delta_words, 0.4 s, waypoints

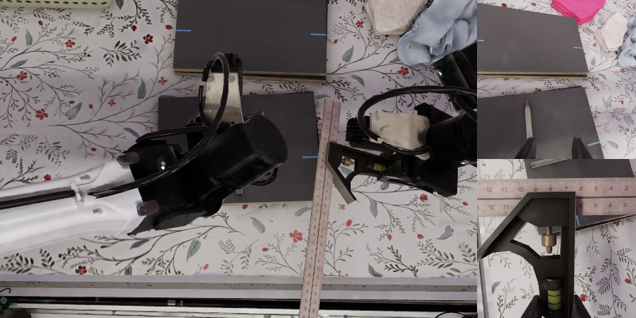R 187 756 225, -51 86 1, 16 8 98, 26. L 3 745 289, 28 65 71, 96 -24 -15, 29. Camera 875, -1 95 30, 100 1 0

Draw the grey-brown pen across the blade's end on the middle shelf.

R right 36 down 14 near 37 tipaway 2 ccw 8 tipright 13 close 26 L left 13 down 47 near 2 ccw 10 tipleft 14 close 1
